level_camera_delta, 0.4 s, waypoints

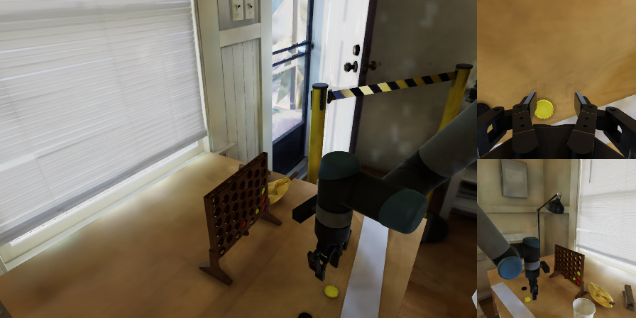R 182 586 513, 0 100 0, 77 0 63, 48. Camera 633, -3 47 88, 100 6 0

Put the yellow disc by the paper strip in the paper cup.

R503511465500497500499
